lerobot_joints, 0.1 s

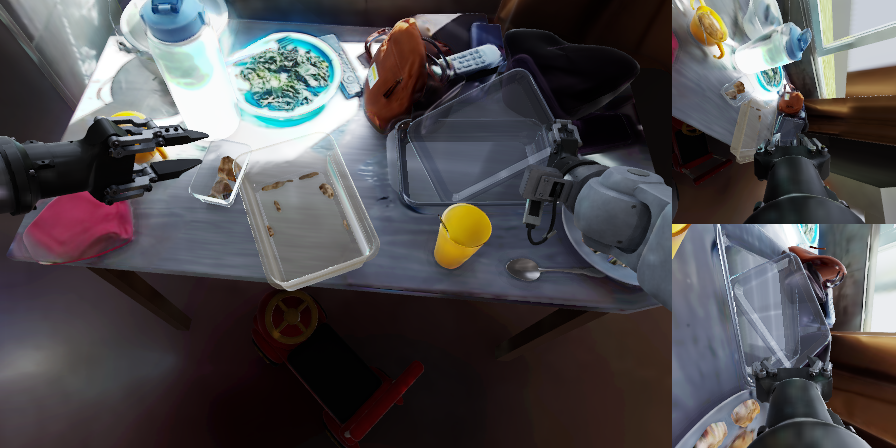R joints 35 45 -103 70 32 -15 -5, 753 -384 69, 79 -3 -62, 62 -2 79, 84. L joints 27 -37 -12 -114 -163 11 -62, 549 125 287, 60 -62 -51, 35 -37 86, 39. Camera 259 -68 697, 45 5 -89, 9 -100 -1
{"right_j1.pos": 34.6, "right_j2.pos": 45.4, "right_j3.pos": -102.9, "right_j4.pos": 69.6, "right_j5.pos": 31.6, "right_j6.pos": -15.4, "right_j7.pos": -4.7, "right_grip.pos": 93, "left_j1.pos": 27.4, "left_j2.pos": -36.6, "left_j3.pos": -12.2, "left_j4.pos": -113.6, "left_j5.pos": -162.9, "left_j6.pos": 10.5, "left_j7.pos": -61.9, "left_grip.pos": 43}

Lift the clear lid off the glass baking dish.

{"right_j1.pos": 33.7, "right_j2.pos": 46.4, "right_j3.pos": -102.7, "right_j4.pos": 67.8, "right_j5.pos": 31.9, "right_j6.pos": -14.7, "right_j7.pos": -4.8, "right_grip.pos": 94, "left_j1.pos": 27.4, "left_j2.pos": -36.6, "left_j3.pos": -12.2, "left_j4.pos": -113.6, "left_j5.pos": -162.9, "left_j6.pos": 10.5, "left_j7.pos": -61.9, "left_grip.pos": 43}
